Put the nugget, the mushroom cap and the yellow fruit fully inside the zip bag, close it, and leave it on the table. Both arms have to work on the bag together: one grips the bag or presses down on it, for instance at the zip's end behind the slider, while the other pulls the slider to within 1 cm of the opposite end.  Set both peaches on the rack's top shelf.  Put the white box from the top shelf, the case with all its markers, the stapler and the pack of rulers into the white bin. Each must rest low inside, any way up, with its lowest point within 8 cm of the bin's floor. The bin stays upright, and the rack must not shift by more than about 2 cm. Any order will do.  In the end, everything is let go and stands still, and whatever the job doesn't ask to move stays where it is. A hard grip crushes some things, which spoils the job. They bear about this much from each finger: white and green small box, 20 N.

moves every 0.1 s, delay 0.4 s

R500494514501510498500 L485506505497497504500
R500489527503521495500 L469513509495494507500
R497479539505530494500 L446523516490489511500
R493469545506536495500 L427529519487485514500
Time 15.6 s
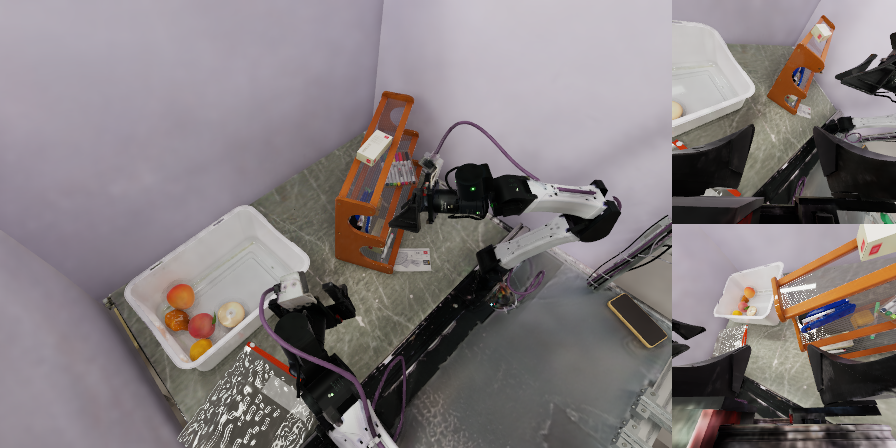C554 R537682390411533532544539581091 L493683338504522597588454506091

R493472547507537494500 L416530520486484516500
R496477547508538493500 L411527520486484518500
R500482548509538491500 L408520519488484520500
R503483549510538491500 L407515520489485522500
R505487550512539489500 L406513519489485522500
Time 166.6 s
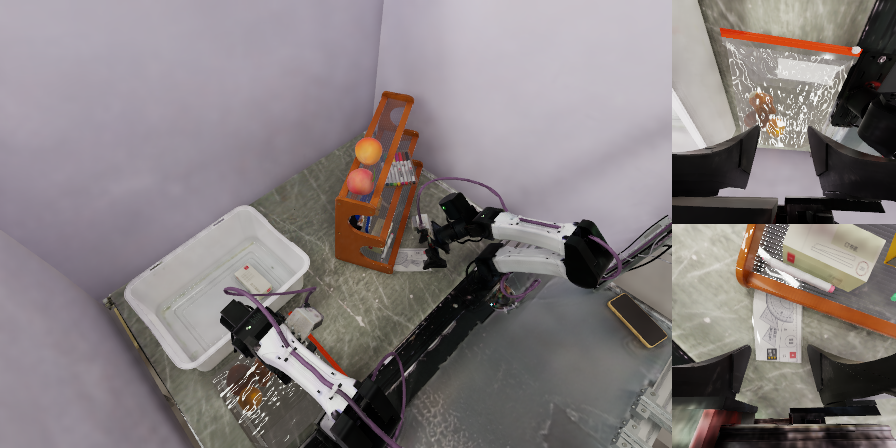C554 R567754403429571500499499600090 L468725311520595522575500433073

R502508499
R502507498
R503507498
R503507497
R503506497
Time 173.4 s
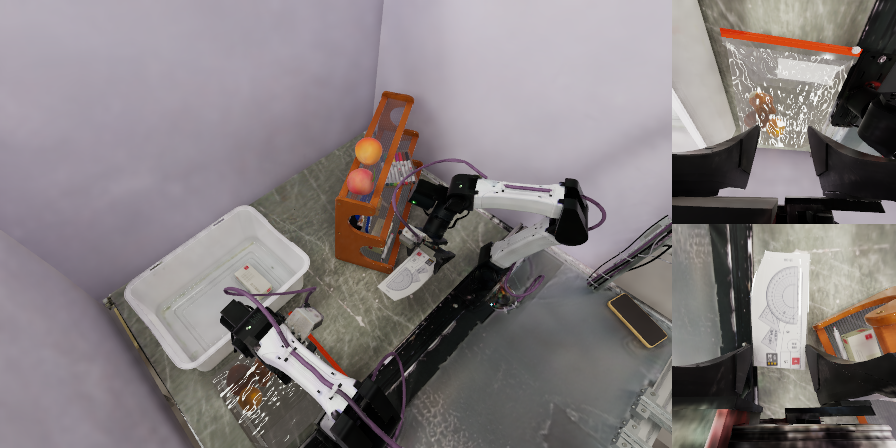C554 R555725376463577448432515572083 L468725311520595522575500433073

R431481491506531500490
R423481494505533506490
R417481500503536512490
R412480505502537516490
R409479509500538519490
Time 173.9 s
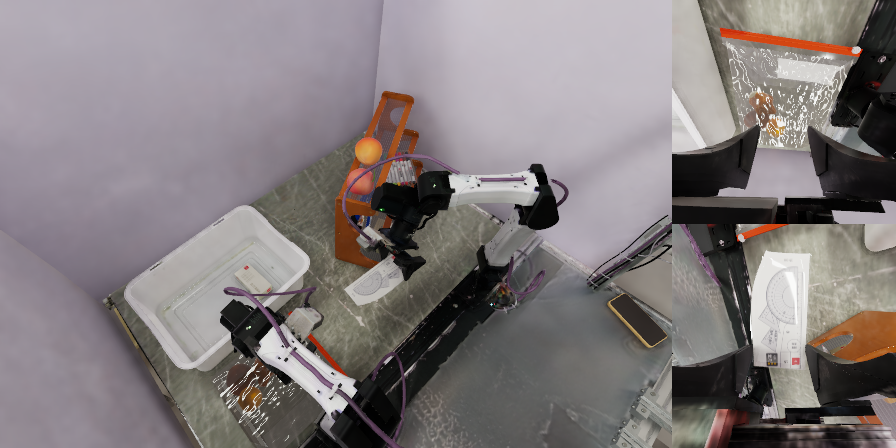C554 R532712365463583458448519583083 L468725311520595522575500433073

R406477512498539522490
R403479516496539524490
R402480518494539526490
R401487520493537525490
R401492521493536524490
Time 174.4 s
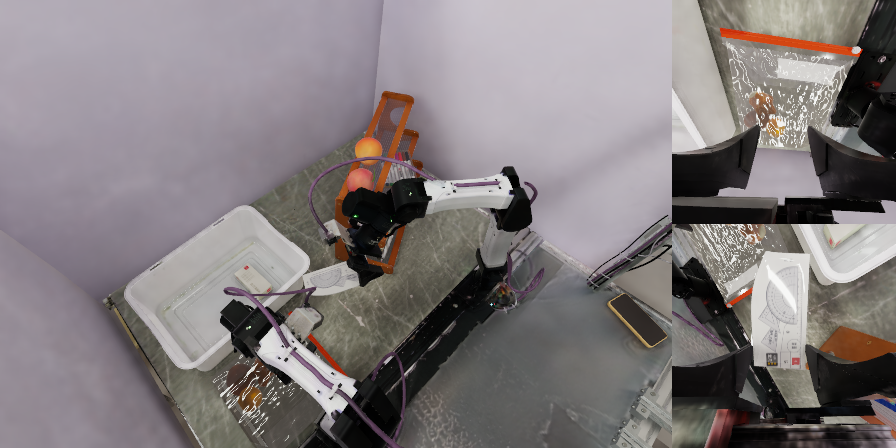C554 R505707363443578474479516596083 L468725311520595522575500433073

R404503521493534521490
R408512521494532518490
R419521521495528515490
R428525520496526513490
R439529519497524512490
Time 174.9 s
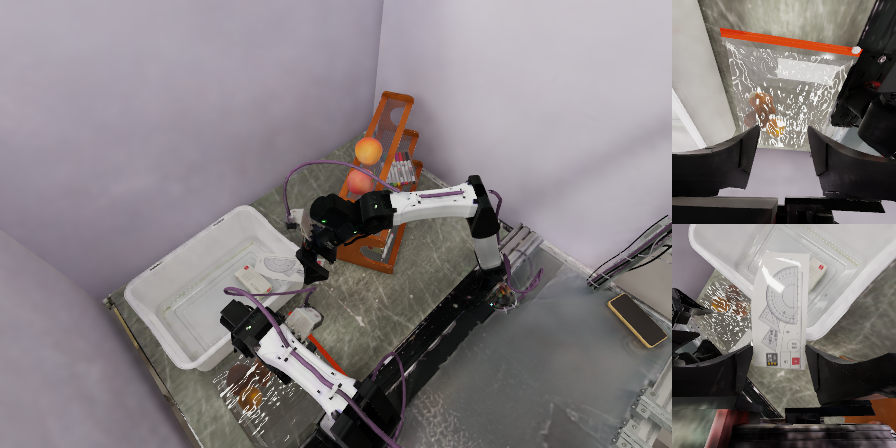C554 R474710367424565493511524597083 L468725311520595522575500433073

R444528519498522511490
R452527517499518511490
R458526516500514511490
R469524515502511509490
R473519515503509509490
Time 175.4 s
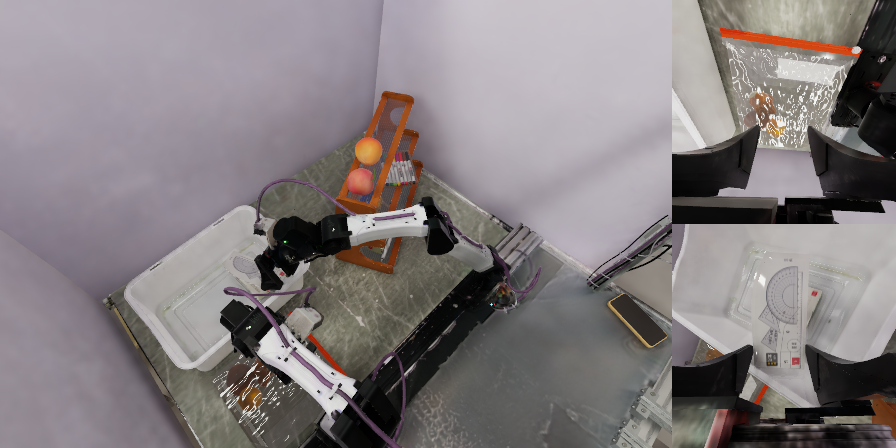C554 R450728369421562506532531590083 L468725311520595522575500433073

R477510514503508510490
R479504514503508510490
R483495513503508510490
R485492512503508509490
R487491512503507508514
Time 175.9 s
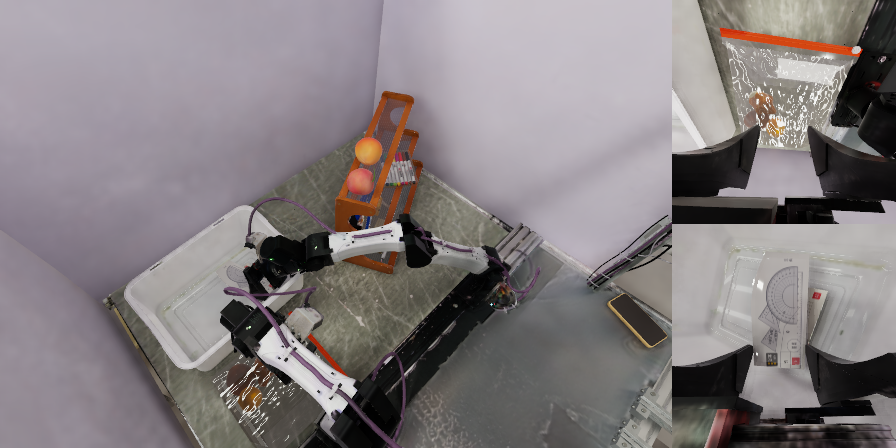C554 R442745370422562509536533587083 L468725311520595522575500433073

R488492513503507507509
R488492512504507507508
R488492513504507507500
R490494512503507506500
R493495510503506504500
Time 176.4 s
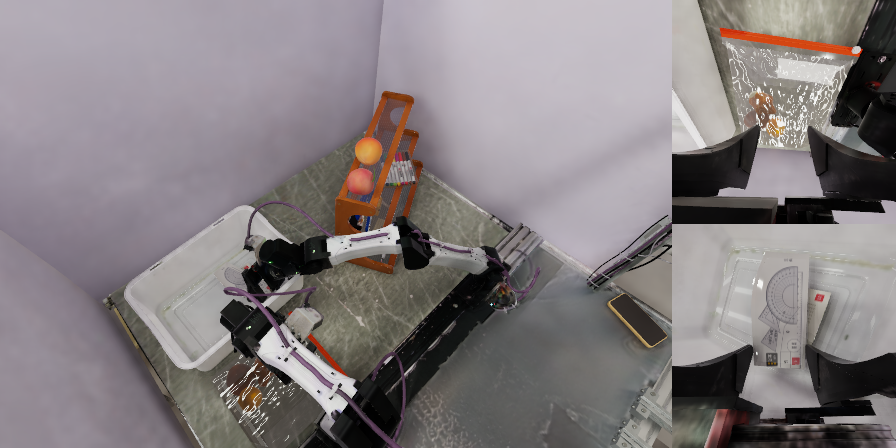C554 R441745370421560509536534587089 L468725311520595522575500433073

R496496507502504503500
R498497504501502502500
hold
R502502500
R504504499
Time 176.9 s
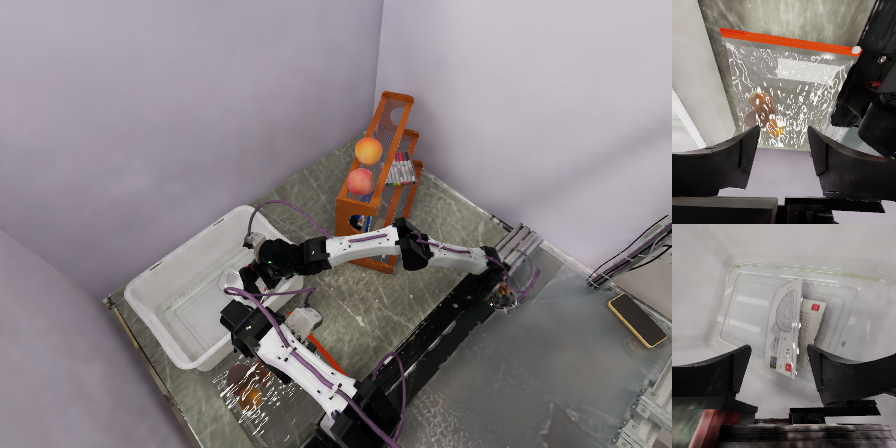C554 R438744373418555515539533586090 L468725311520595522575500433073

R504504499
R504502499
R502496499
R501494499
R501494499
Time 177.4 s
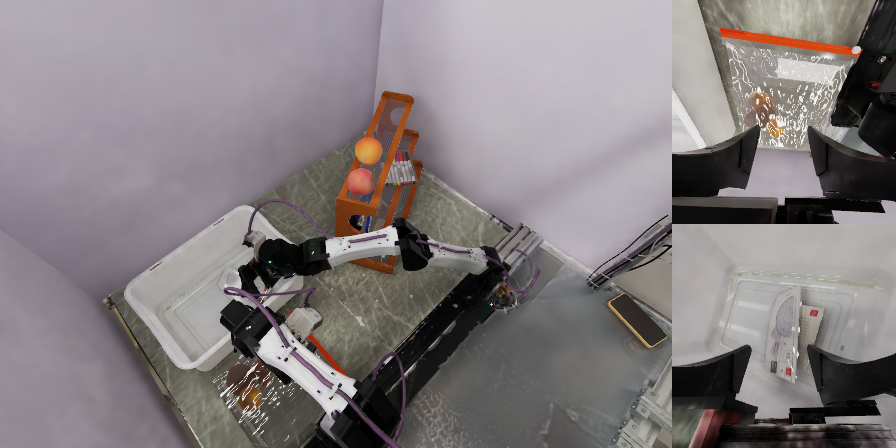C554 R437745373418554517539533586090 L468725311520595522575500433073

R500491499
R500491499
R500491499
R500492499
R500492499
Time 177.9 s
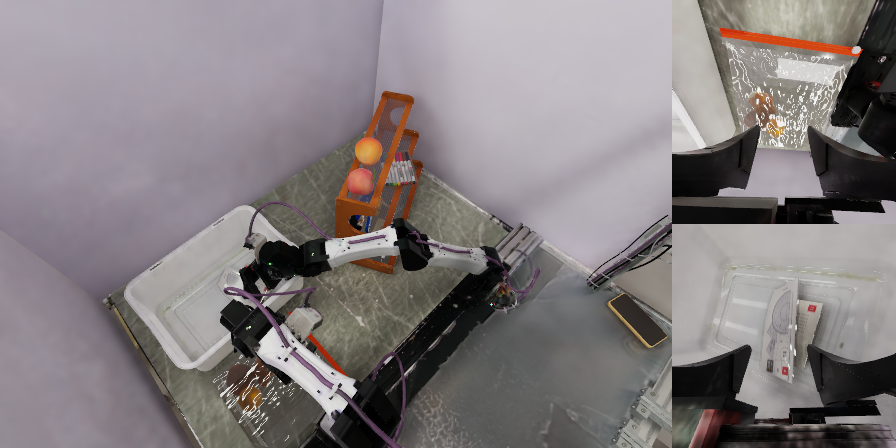C554 R438746373418555517540533586090 L468725311520595522575500433073

R500492499
R500494499
R500497499
hold
R500502500
R500502500
R500502500
hold
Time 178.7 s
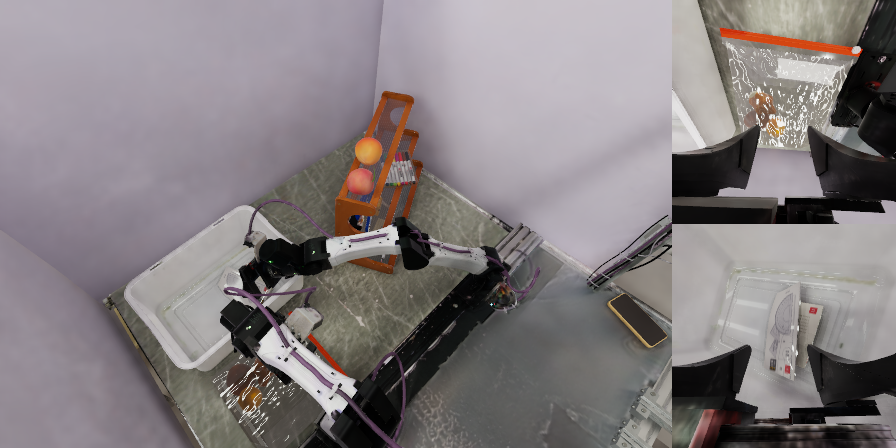C554 R438743373418554516539533586090 L468725311520595522575500433073

R505489500500500499500
R511476499500500498500
R517460499501500498500
R521444499502500499500
R528438501507497499500
R534441503512495497500
R540451506516494494496
R542457508518493492500
R547461511520492491494
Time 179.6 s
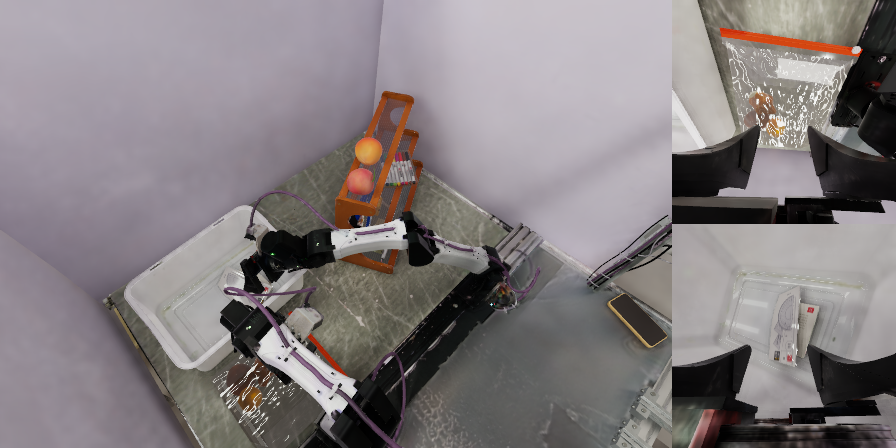C554 R442728373418554516539533586090 L468725311520595522575500433073

R552462512521491490500
R558459514523489490494
R560452516523488491500
R562451520523486493493
R562453523522485493495
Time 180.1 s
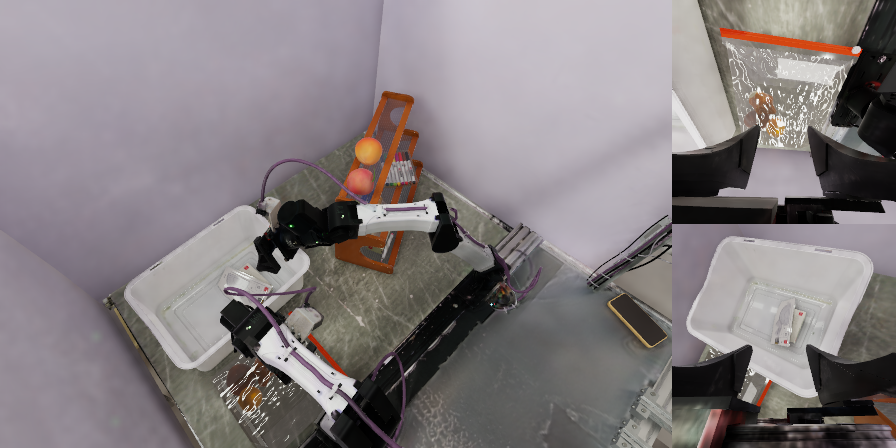C554 R457704376417554517531519593085 L468725311520595522575500433073

R563461526521483493493
R561464531520481494495
R561472535519480495492
R560476535518479496495
R559482535517478498493
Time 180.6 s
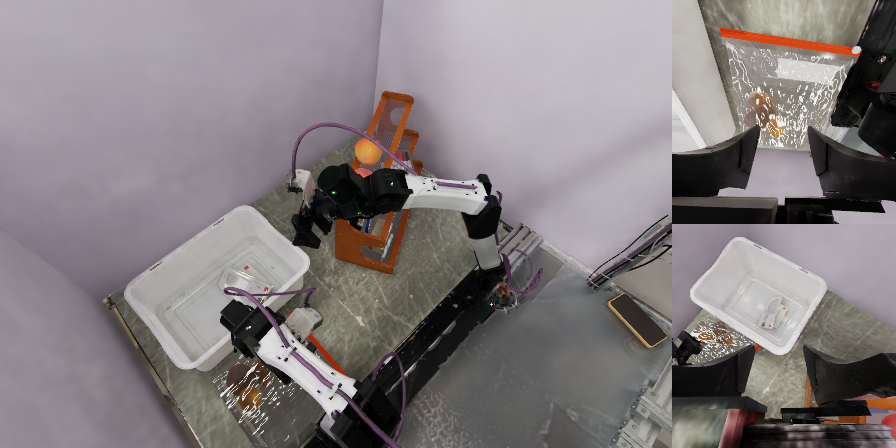C554 R481677381415550515516497599076 L468725311520595522575500433073

R556486535516478500495
R555499536516479501492
R553507535515479502495
R549520534515481503493
R544524533516481506500
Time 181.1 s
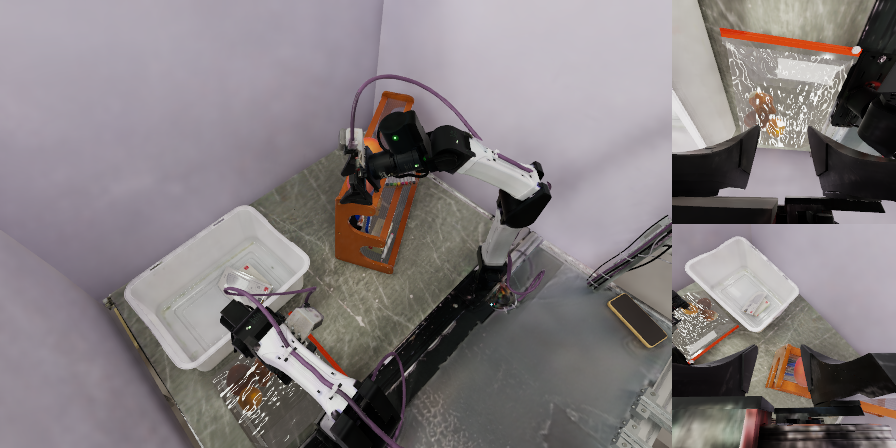C554 R508659398411545510500478598065 L468725311520595522575500433073

R539536534517483507495
R537542537518484509500
R533550540518487509500
R531554542519488510500
R529556542520490510500
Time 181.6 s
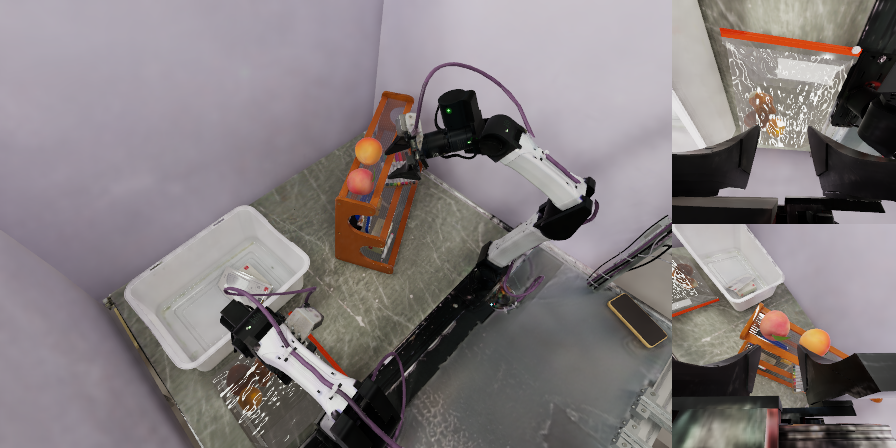C554 R535664414408540507491462592057 L468725311520595522575500433073

R530557543521491510500
R532555542521493510500
R534552540521495510500
R532546532518496509500
R529540526516497508500
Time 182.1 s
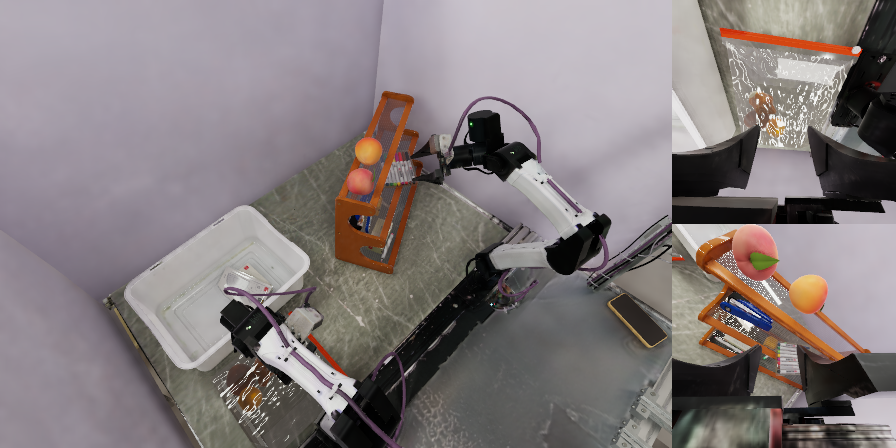C554 R555686431406531513494446584056 L468725311520595522575500433073

R520532518510497506500
R514529513505497504500
R505520506501496503500
R500515502499496502500
R498513499498496502500
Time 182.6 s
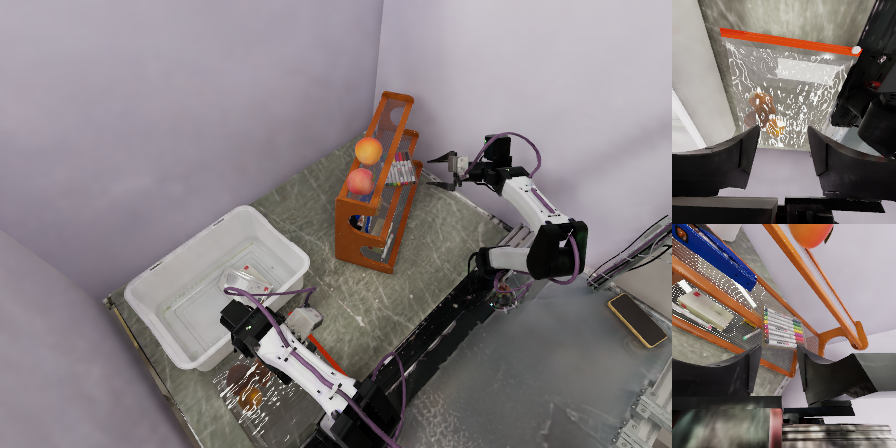C554 R571704445405520524503431572056 L468725311520595522575500433073

R498513498496496502500
R498514498495496502500
R498514498495497502500
R498514499494498501500
R499510498496499501500
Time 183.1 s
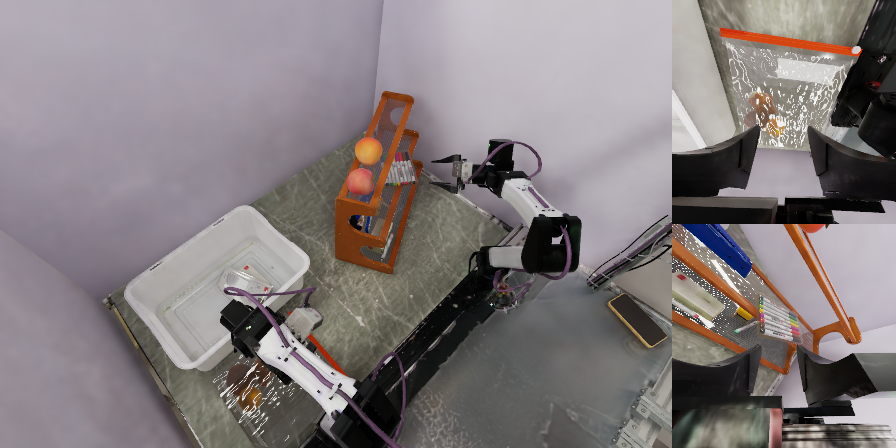C554 R572705447405518524503427568056 L468725311520595522575500433073

R499503500
hold
hold
hold
hold
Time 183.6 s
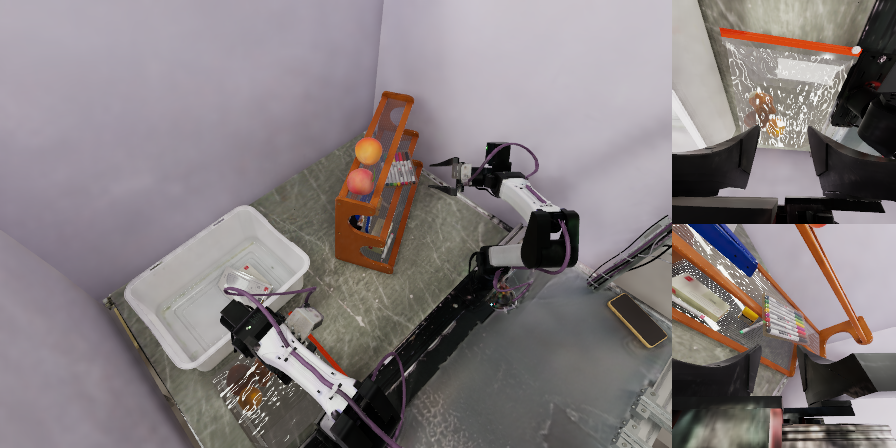C554 R572709446404518521503430571056 L468725311520595522575500433073

hold
R499500503511499499500
R498498506523498499500
R497501506535497498500
R495499506544496497500
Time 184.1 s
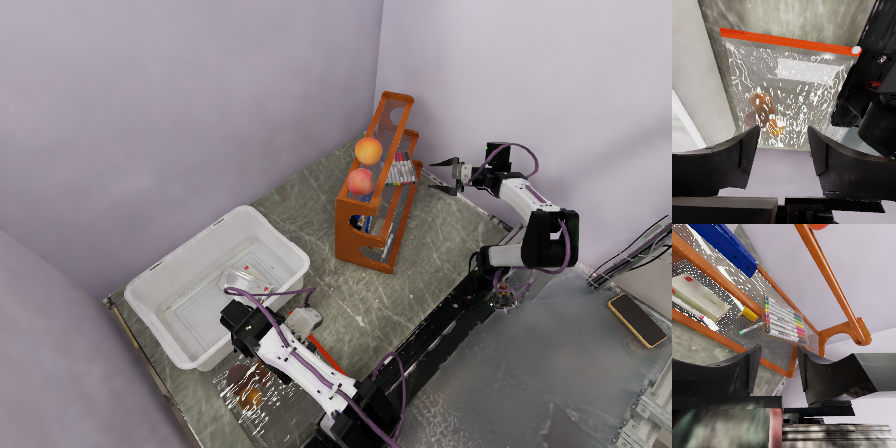C554 R572709446404517521503429571056 L468725311520595522575500433073

R494496505549495497500
R493493505551495497500
R493494505550495497500
R492497505547496497500
R490497506539497497500
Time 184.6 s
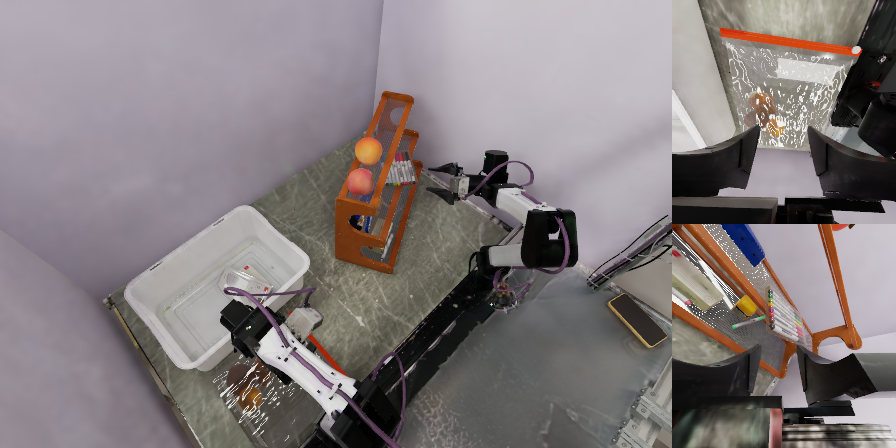C554 R572714447404513523500413550056 L468725311520595522575500433073

R488497507532499497500
R480493508522500498495
R474493511514502499500
R474492511509503499490
R477492512505504500493
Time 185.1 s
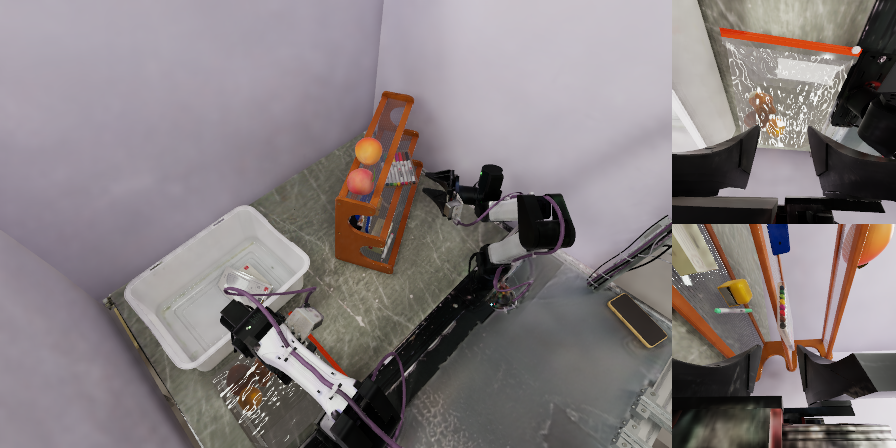C554 R569720448402507521496401513056 L468725311520595522575500433073

R487490513505505500460
R492489513504505500460
R497488514504505501465
R499498511499505499485
R499498510499505499485
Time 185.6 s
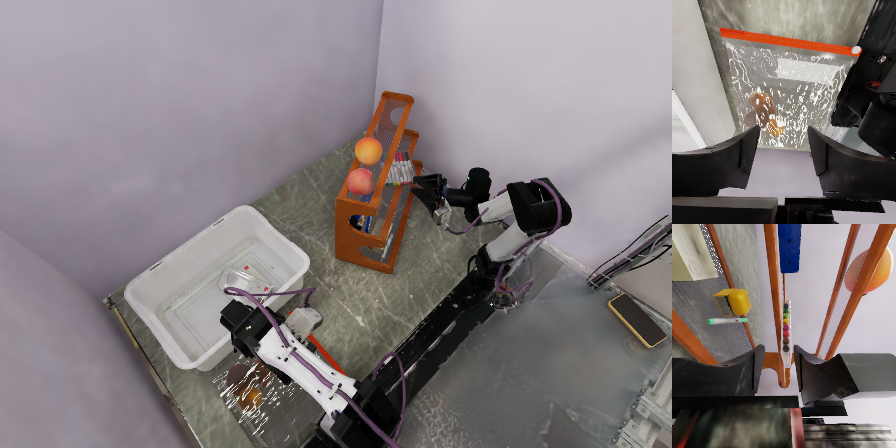C554 R560721446402506516494400505036 L468725311520595522575500433073

R499498510499505499485
R499498510499505499490
R500498510500505499490
R506496504498503499490
R511493497497501499490
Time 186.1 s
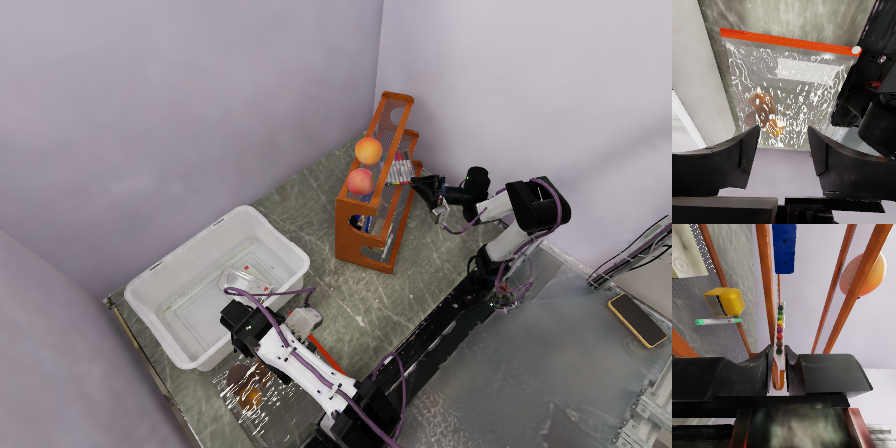C554 R559719447401505517496400500016 L468725311520595522575500433073

R521492490497499500490
R529492485498497500490
R534494483500496501490
R534495478502494501490
R526494480505494501490
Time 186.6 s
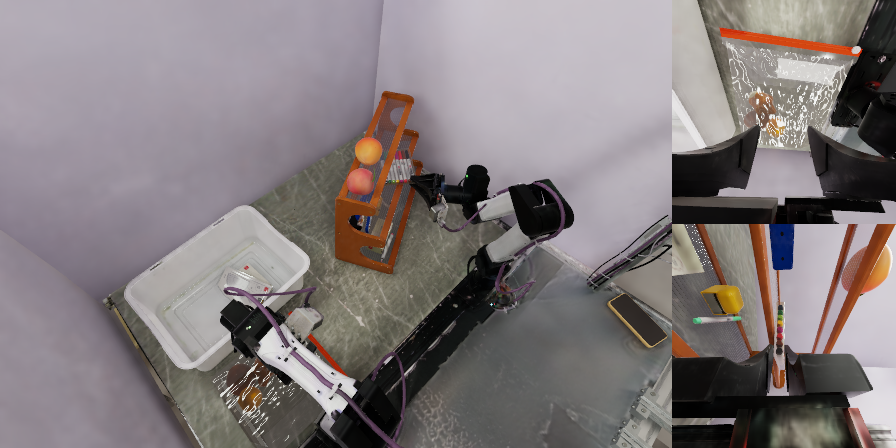C554 R562717448403507521494400505016 L468725311520595522575500433073

R520493483506494501490
R509492487506494501490
R502492490505493502490
R499492492505494502490
R498492492505494502490
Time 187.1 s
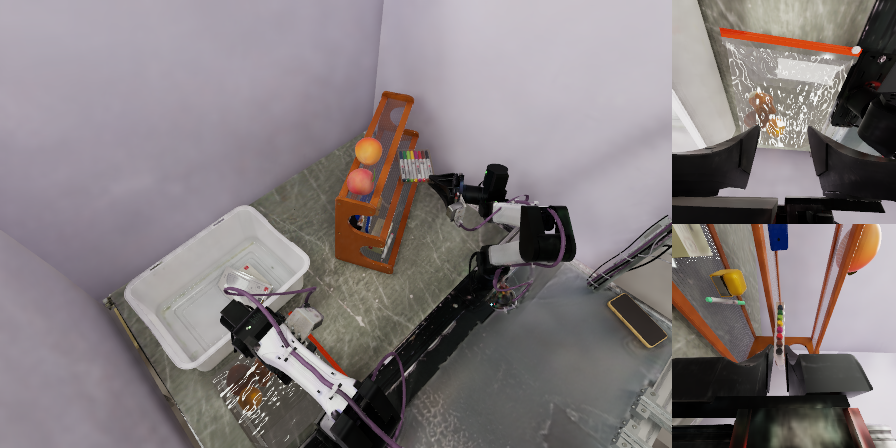C554 R574716446404508526493400506016 L468725311520595522575500433073

R498492493505494502490
R498492493505494502490
R498492494504495502490
R499492495504495502490
R499493497504497501490
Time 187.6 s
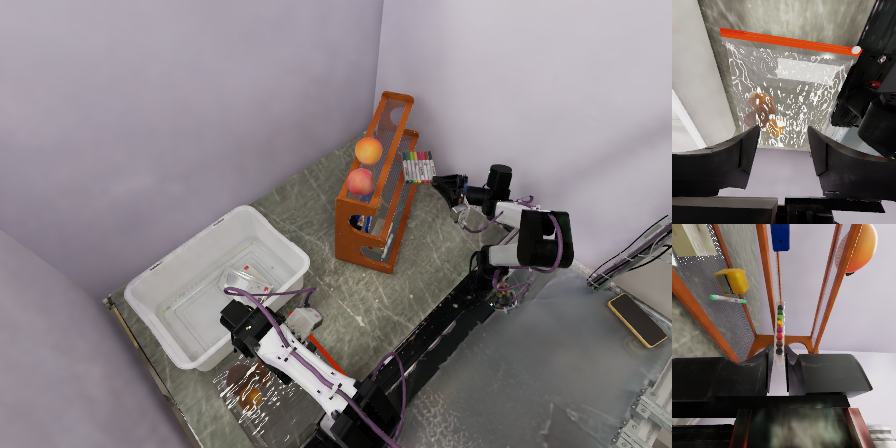C554 R575716446404508525493400505016 L468725311520595522575500433073

R499494499504498501490
R499496500503499500490
R500497501
hold
hold
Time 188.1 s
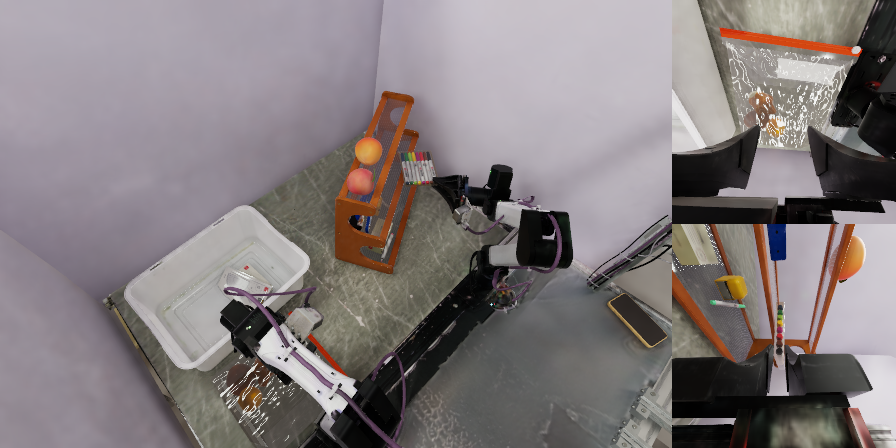C554 R575714444402506521495400504016 L468725311520595522575500433073

hold
hold
hold
R494500494493501497490
R488499487487502495490
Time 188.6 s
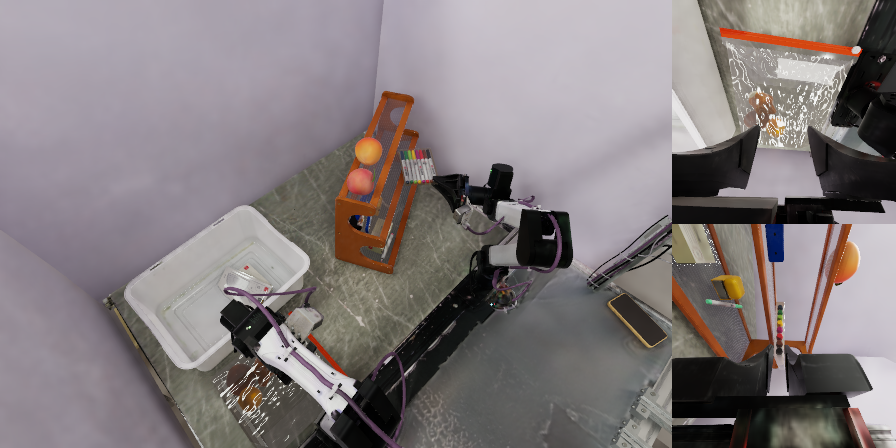C554 R575713444402505520495400501016 L468725311520595522575500433073

R483491481487501493490
R479488476488500491490
R481491473485500490490
R483496470483500488490
R485495457481498486490
R486492445481496484490
R490487435483492483490
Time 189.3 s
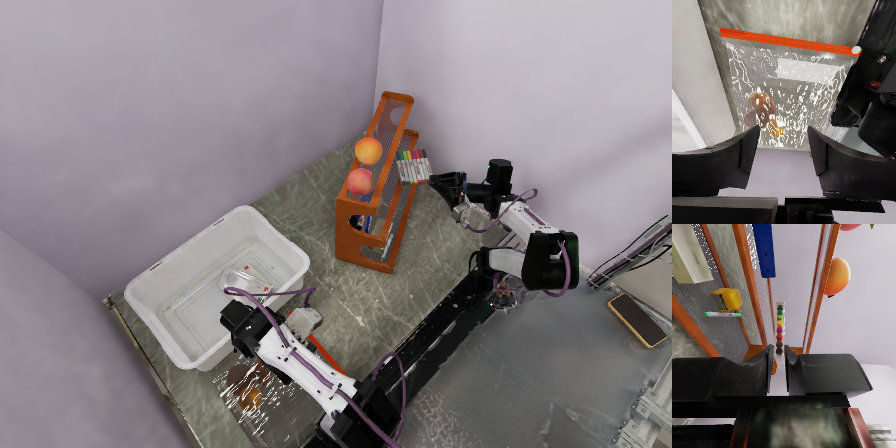C554 R569705437402512517489401506016 L468725311520595522575500433073

R496485430484490482490
R503487430484489481490
R508490430485488480490
R512489430487486480490
R516486433489484481490
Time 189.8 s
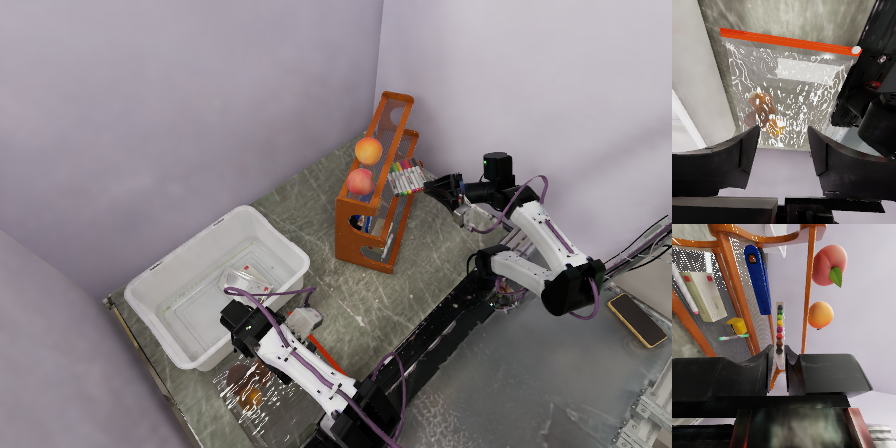C554 R561693416403525502475404513016 L468725311520595522575500433073

R516481439490483483490
R513480444491482483490
R502481451491479485490
R492479456492477487490
R478480468494480491490
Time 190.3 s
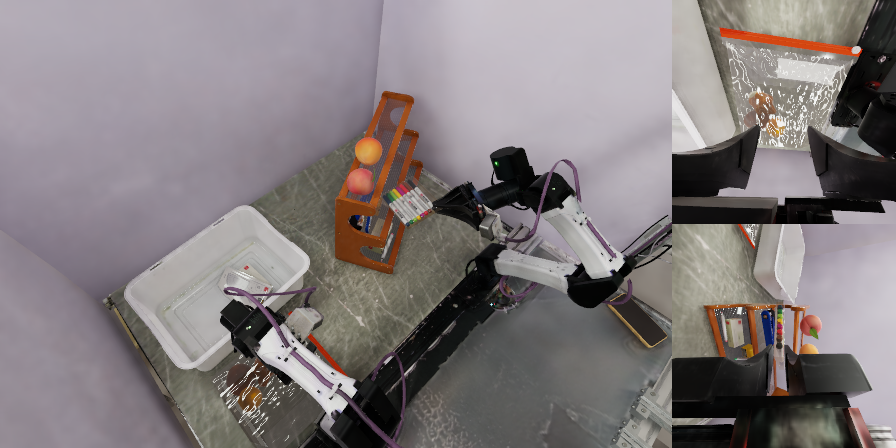C554 R564679387411539475457410510016 L468725311520595522575500433073

R467481474495482494490
R452484475496483498490
R442482477496484502490
R428485480496488506490
R420489482496491508490
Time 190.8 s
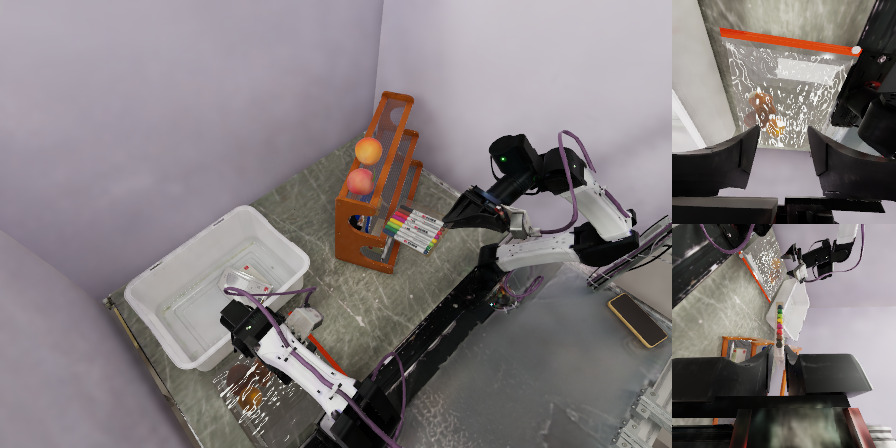C554 R561669368432546443445416499016 L468725311520595522575500433073

R414496484495494508490
R411498486495496508490
R411499493495502509490
R411502497496506508490
R413509502497509506490
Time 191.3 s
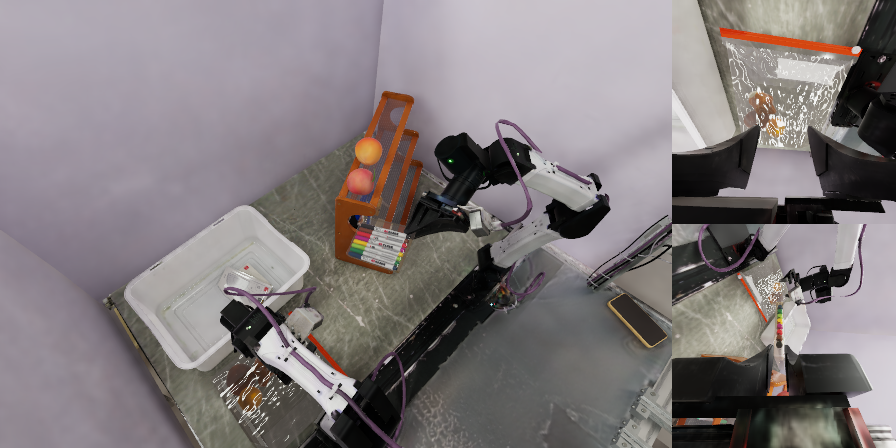C554 R532671361445546431441420493016 L468725311520595522575500433073

R412511506498512505490
R412516512499517504490
R414520516499521502490
R418523519499524501490
R419523520500525501490
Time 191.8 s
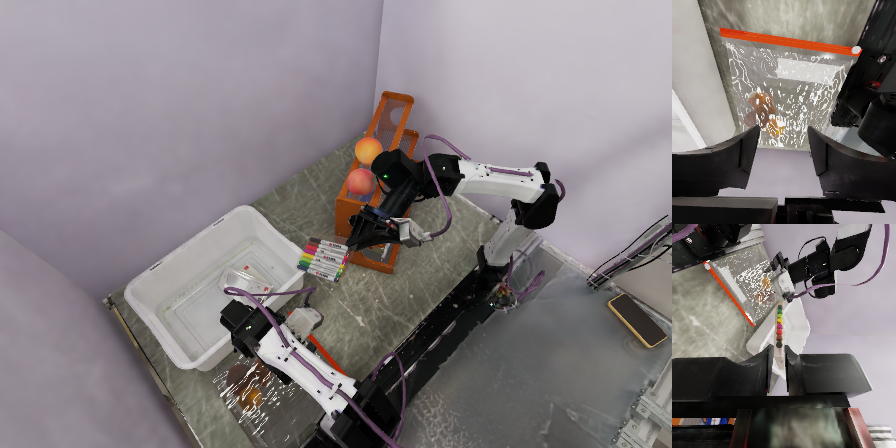C554 R503680361443544431440420499016 L468725311520595522575500433073

R426521521500525502490
R432519520500524502490
R442517519499525503490
R448514518498525503490
R452515517498526503490
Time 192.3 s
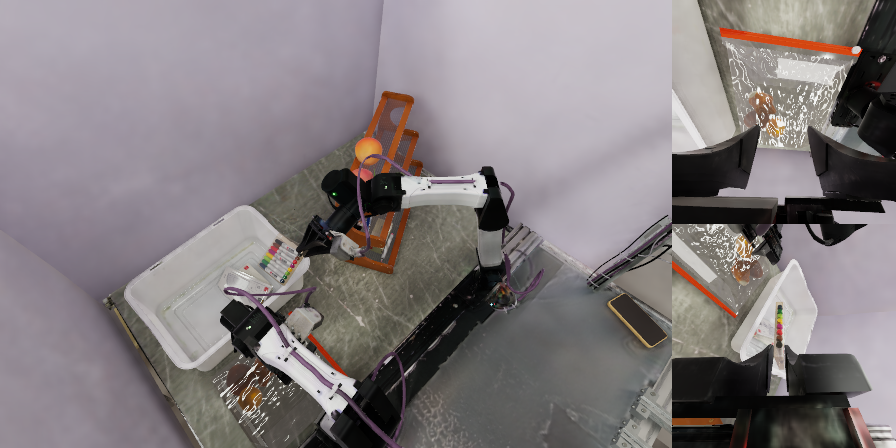C554 R473696367432549445436424512016 L468725311520595522575500433073

R454516517498526503490
R454518517498526504490
R455519516498526504490
R458521511499521505490
R461520507499516507490
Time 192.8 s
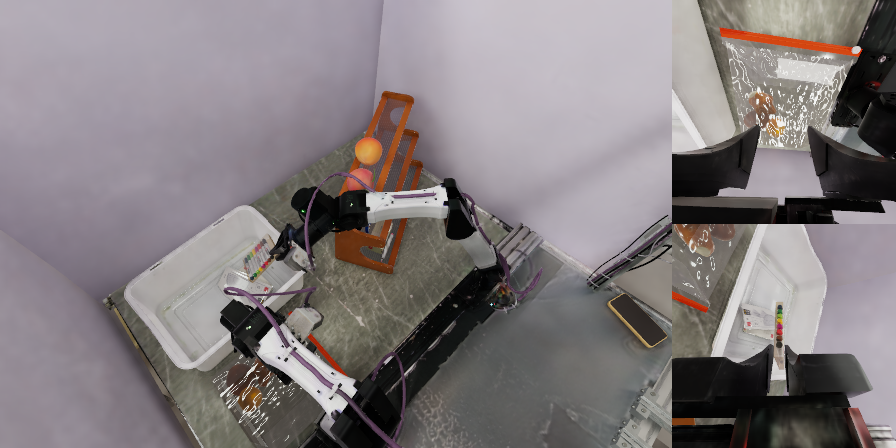C554 R455710374424553463437428528016 L468725311520595522575500433073

R470519502500510507490
R475516499500507508490
R480508497500505508490
R485506496499505506490
R490505495499504505490
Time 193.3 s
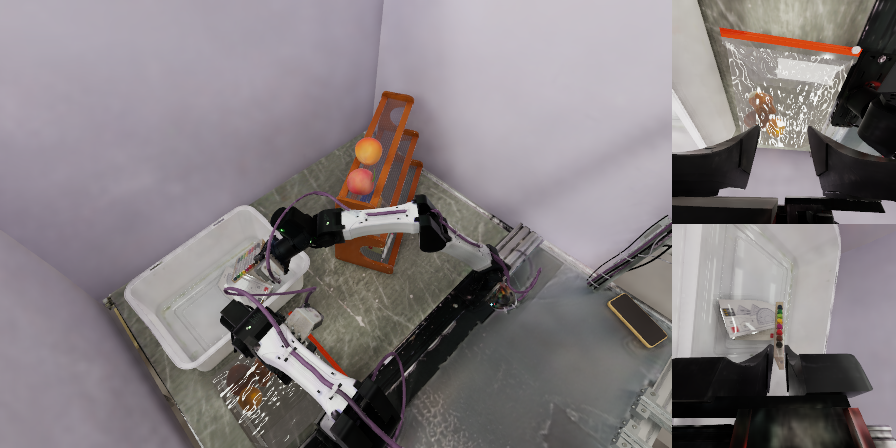C554 R443726377420555477440430539016 L468725311520595522575500433073

R493504495499504503490
R496504495498504502524
R497505496498505501524
R499513497493508497523
R501520498488512494500
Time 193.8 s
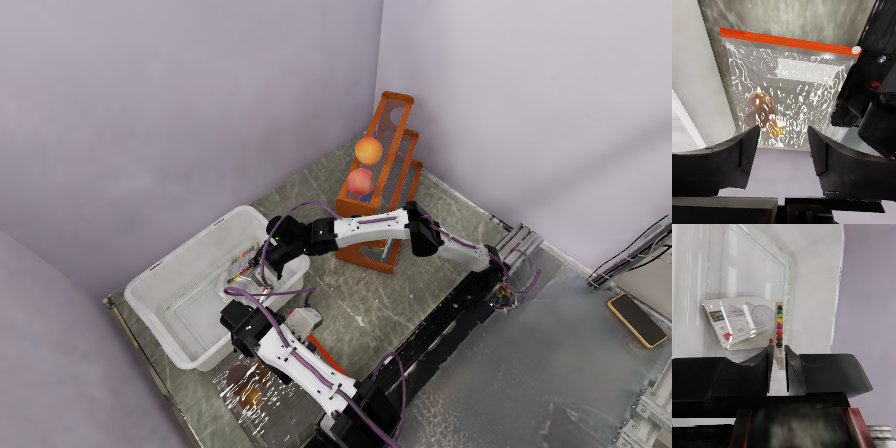C554 R439729378417552478444427540016 L468725311520595522575500433073

R501525499484514491500
R503527501483516489500
R503525502483516489500
R504523503484516490500
R502518503487513492505
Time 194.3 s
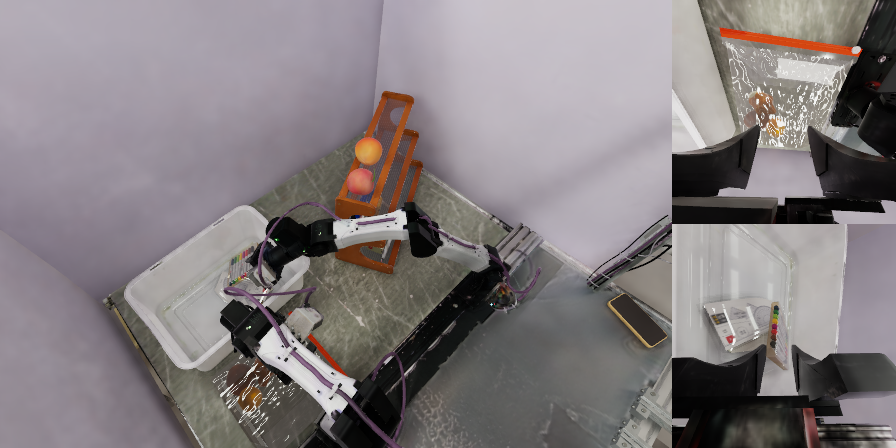C554 R439733377418553478444432547039 L468725311520595522575500433073

R500514504491511495505
R499509505494509497500
R500506505496507498500
R499502505498506499500
R499501506499506500500
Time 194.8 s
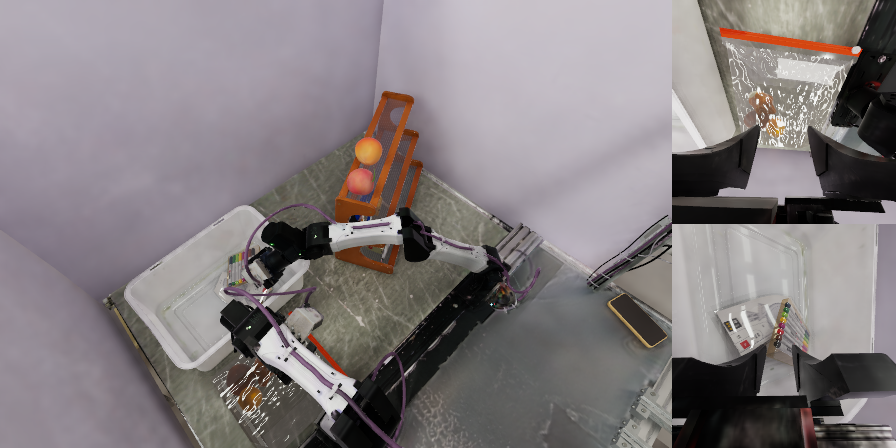C554 R439740376422558479443447563043 L468725311520595522575500433073

R499502506499506500500
R499502506499505500500
R499502505500504500500
R499502504
R499502504
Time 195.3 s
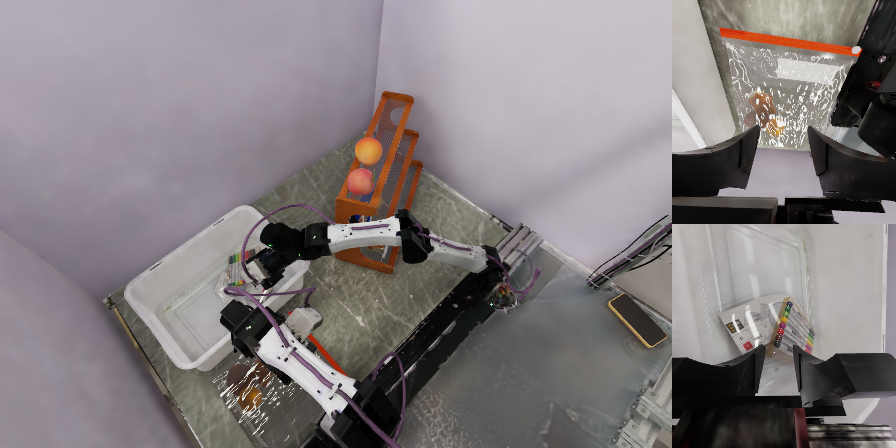C554 R440741376422559479444450566044 L468725311520595522575500433073

R499502502
R499502501
hold
R500502500
R500503500
